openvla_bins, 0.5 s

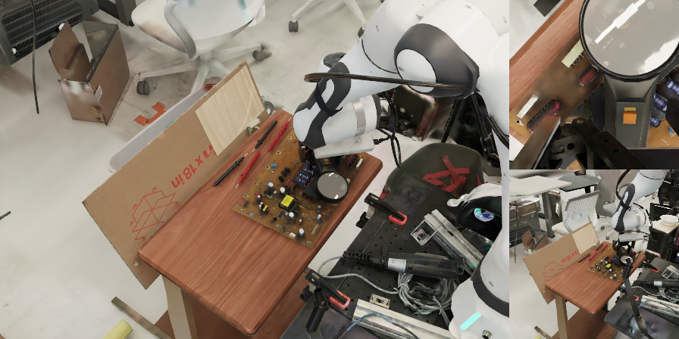R 177 -14 1443, 0 63 78, -98 16 -12, 71. Camera 1165, 0 -63 -78

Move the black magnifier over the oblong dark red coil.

128 128 128 128 128 128 203
